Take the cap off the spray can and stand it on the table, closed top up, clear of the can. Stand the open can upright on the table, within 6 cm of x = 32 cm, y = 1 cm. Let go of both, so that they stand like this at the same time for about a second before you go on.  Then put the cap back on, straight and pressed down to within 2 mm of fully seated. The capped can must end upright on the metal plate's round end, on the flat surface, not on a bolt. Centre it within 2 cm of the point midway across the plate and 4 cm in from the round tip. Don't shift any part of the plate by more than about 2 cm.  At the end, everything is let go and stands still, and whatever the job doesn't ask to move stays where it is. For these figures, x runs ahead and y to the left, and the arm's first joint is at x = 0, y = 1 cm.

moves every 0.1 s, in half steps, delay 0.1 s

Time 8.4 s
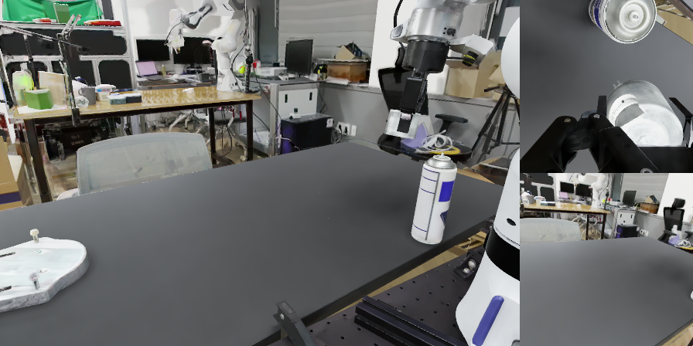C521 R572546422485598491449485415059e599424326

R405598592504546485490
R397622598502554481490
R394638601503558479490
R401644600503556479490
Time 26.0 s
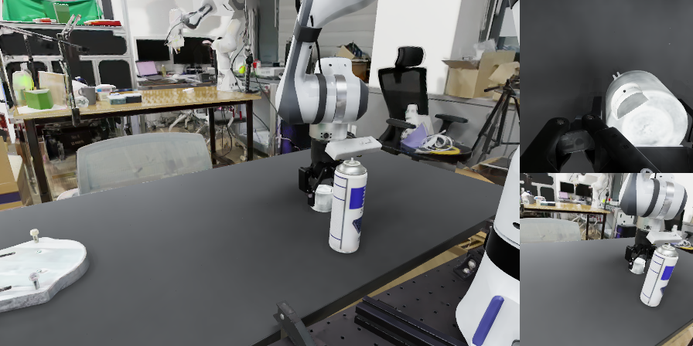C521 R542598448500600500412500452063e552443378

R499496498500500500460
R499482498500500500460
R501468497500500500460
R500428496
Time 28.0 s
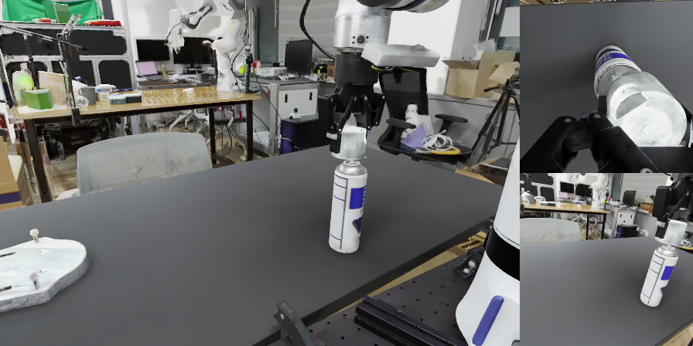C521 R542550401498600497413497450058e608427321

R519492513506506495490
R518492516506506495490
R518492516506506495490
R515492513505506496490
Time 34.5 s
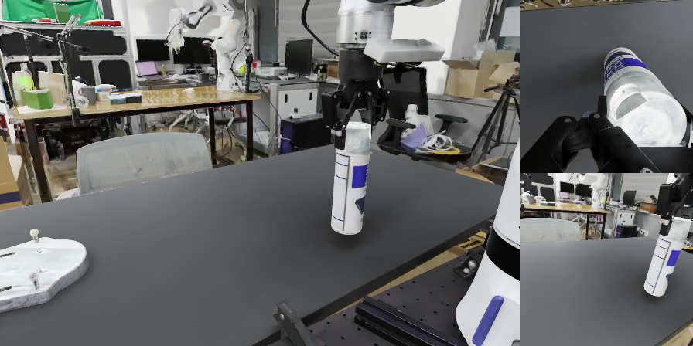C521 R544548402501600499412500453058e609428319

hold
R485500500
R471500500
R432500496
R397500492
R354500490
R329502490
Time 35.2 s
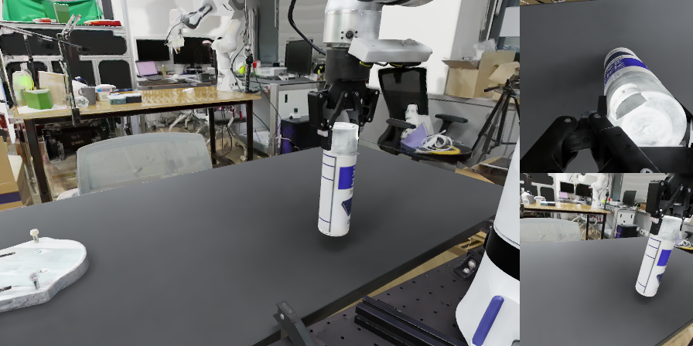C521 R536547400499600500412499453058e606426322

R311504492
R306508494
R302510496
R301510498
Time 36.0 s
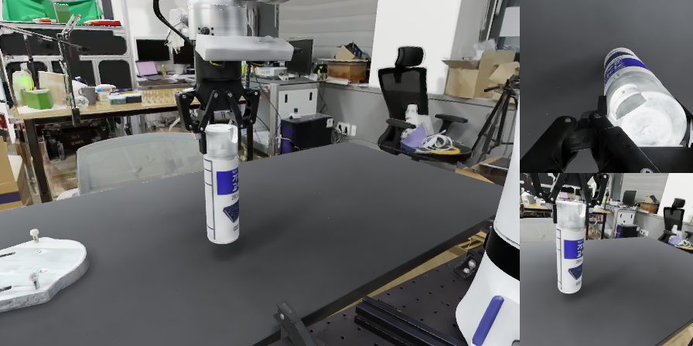C521 R477547391498600500412498452058e570424340

R303508498
R303506498
R302504496
R301504497
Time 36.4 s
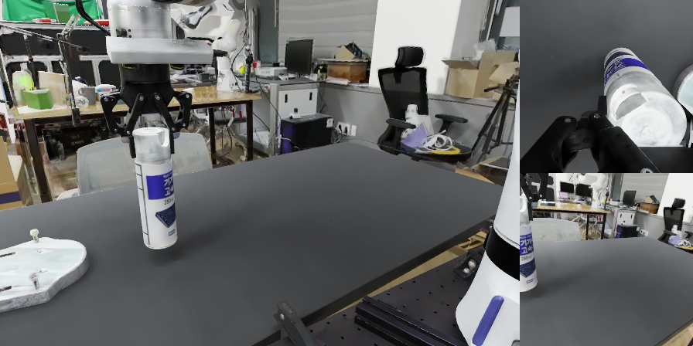C521 R453547388498600500412498452058e552429344

R303506498
R306506499
R332508502
R356510507
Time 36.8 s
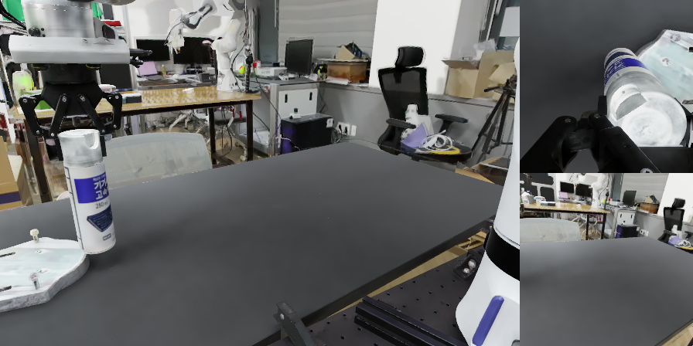C521 R426547384498600500412498452058e534440348

R400522513
R438530517
R467532519
R486528517
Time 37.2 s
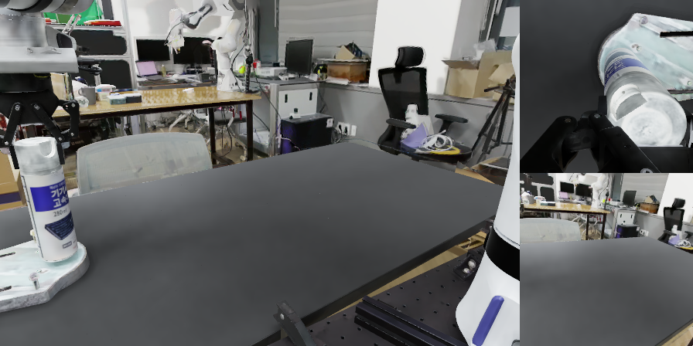C521 R410552384499600499412498453058e522451350

R494514516
R500508515
R504508514
R504508514
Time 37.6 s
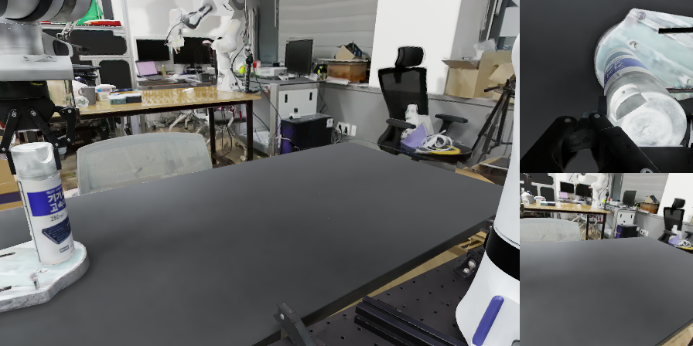C521 R409553384499600499412498453058e521453350

R504508514
R504508514
R504508514
R504508514
R505508511
R505508506
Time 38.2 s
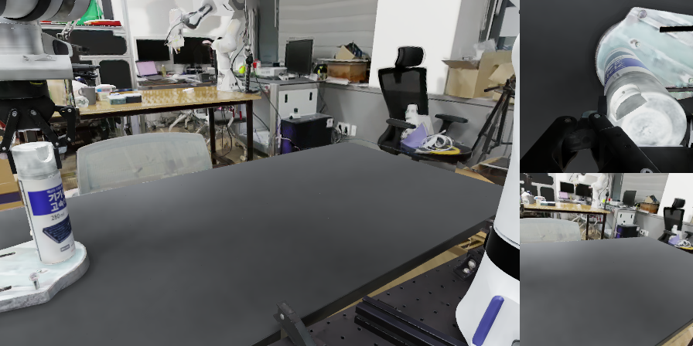C521 R409552385499600499412499453058e520454351

R506508504
R505508502e502500508
R505508502
R505508502
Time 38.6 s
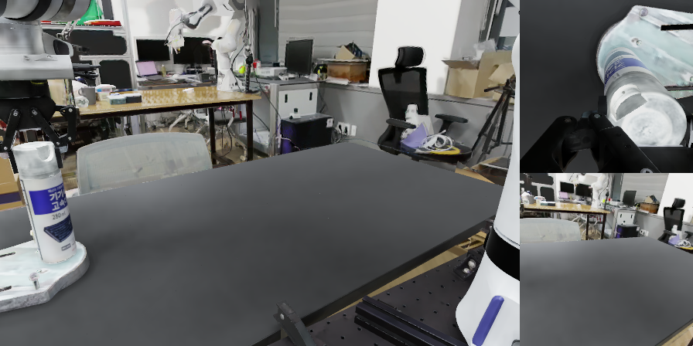C521 R409552385500600499412499453058e520454351

R505508502
R505508502
R505508502
R505508502
R505508502
R505508502
R505508502502498499530
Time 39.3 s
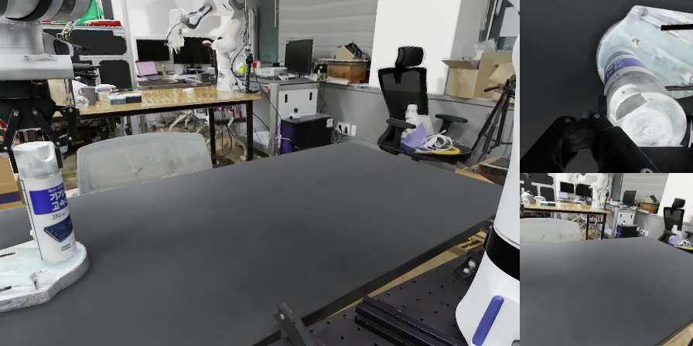C521 R409552385500600499412499453058e520454351

R505506502502498499530
R505506502502498499530
R502500499502498499523
R496474495501500502514
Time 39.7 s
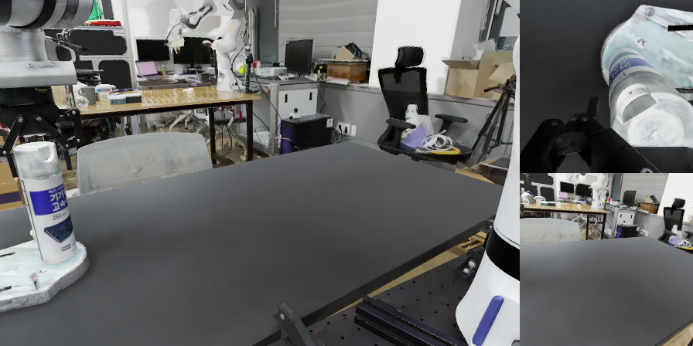C521 R410556386502600500412501453078e520455351

R493454494500500504506
R495420494
R502392495
R505370496
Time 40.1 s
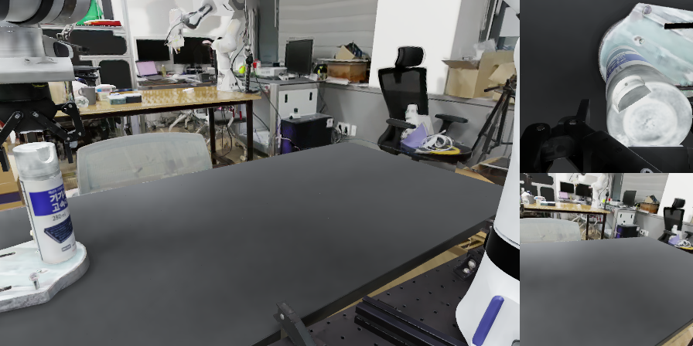C521 R409550386500600500412500453088e521454352

R506360495
R506382493
R506410493
R506446493
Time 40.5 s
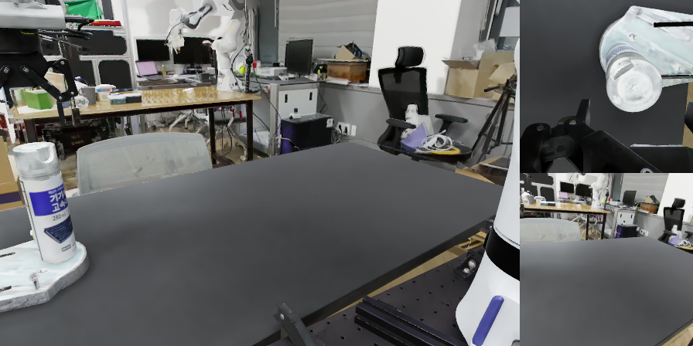C521 R409533386500600500412500453088e523451351

R504472494
R504484494
R504486494
R502486495
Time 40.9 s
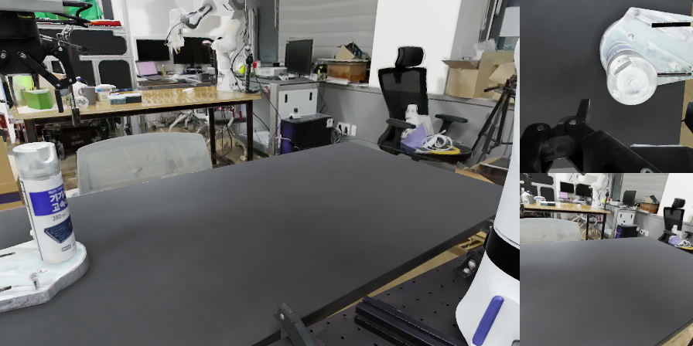C521 R409532386500600500412500453088e524450351

R502486495
R502486495
R502488495
R503490497
R504494498
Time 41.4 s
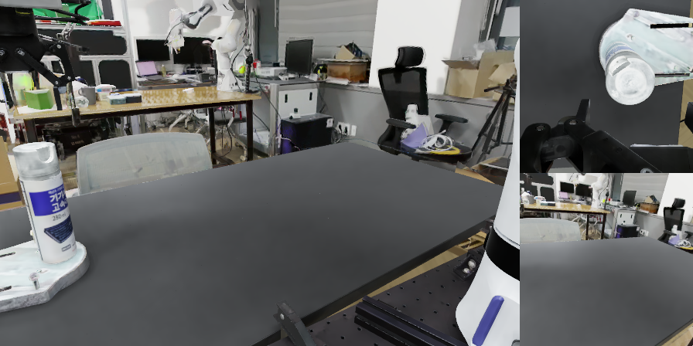C521 R409530386500600500412500453088e524450351

hold
hold
hold
R502504499
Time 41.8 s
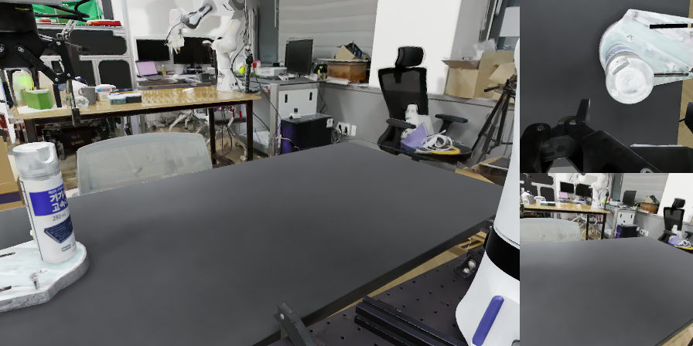C521 R409530386500600500412500453088e524450351

R502504499
R502504499
R502504499
hold
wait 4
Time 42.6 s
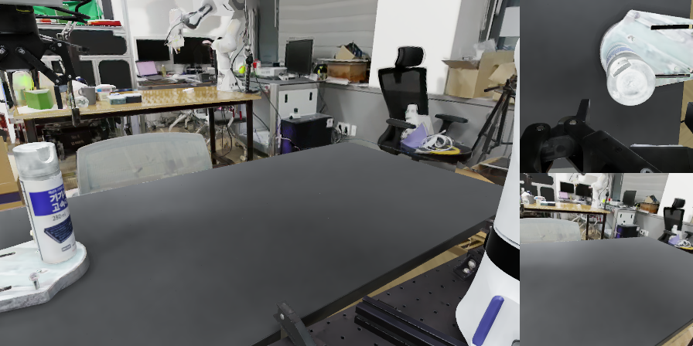C521 R410530386500600500412500453088e524450351

hold
hold
hold
hold
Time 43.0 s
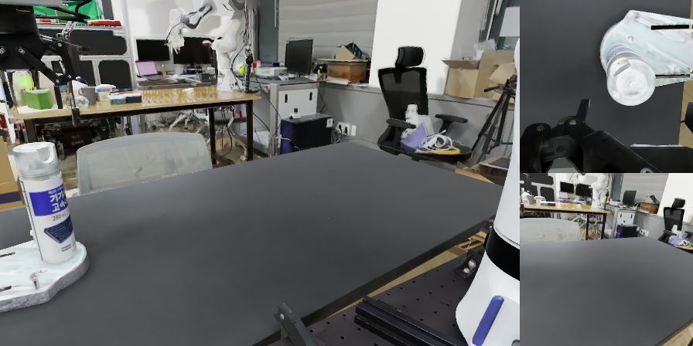C521 R410530386500600500412500453088e524450351

hold
hold
hold
hold
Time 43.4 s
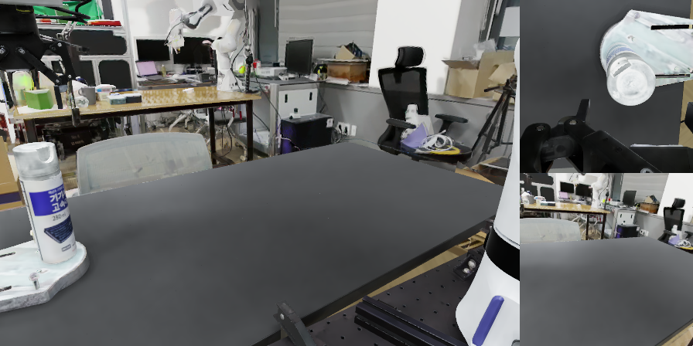C521 R410530386500600500412500453088e524449351

hold
hold
hold
hold
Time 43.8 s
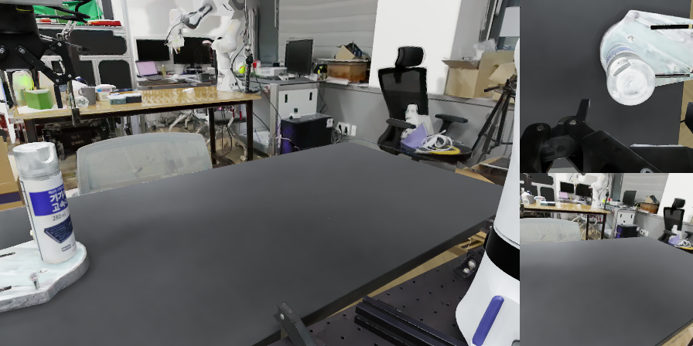C521 R410530386500600500412500453088e524449351

done
